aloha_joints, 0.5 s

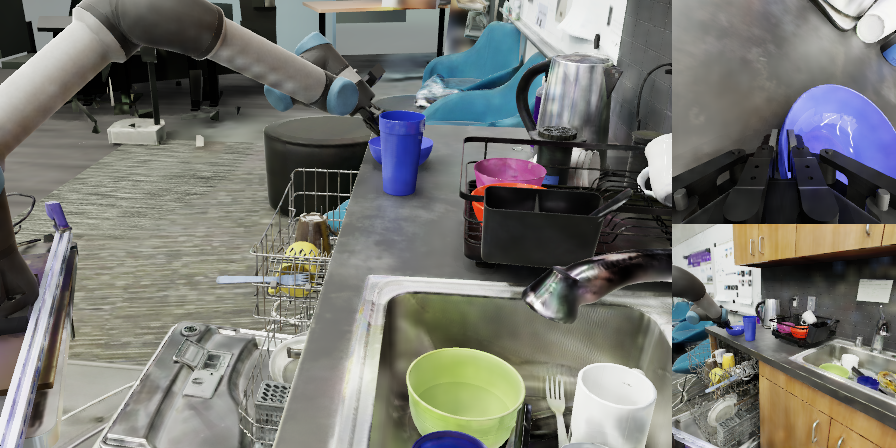R joints -155 -34 61 -143 -129 16, 802 351 727, 57 -42 -70, -15 -90 42, 7. Camera 260 -987 1146, 26 88 -40, 96 -29 0
[-2.706, -0.589, 1.066, -2.502, -2.245, 0.288, 0.08]

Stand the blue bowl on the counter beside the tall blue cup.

[-2.707, -0.589, 1.066, -2.503, -2.245, 0.288, 0.42]
